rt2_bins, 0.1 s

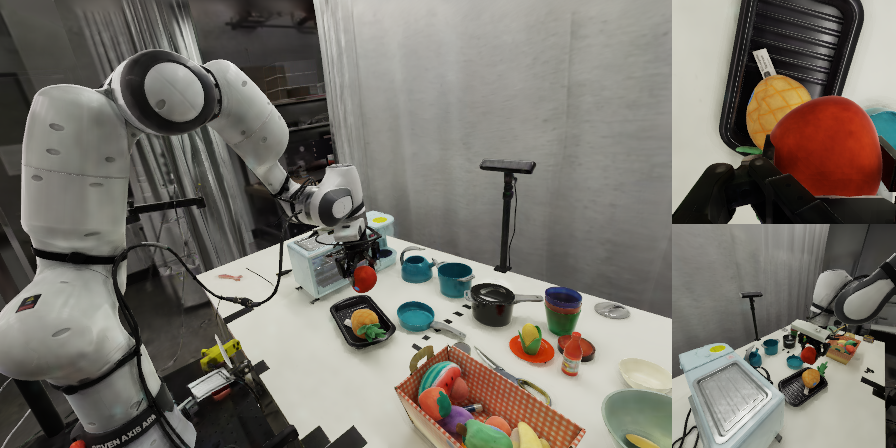R 585 80 184, 9 4 -100, 99 -7 8, 70. Camera 121 -551 636, 51 80 -33, 80 -58 -16

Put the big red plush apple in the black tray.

0 130 138 125 128 130 121 167
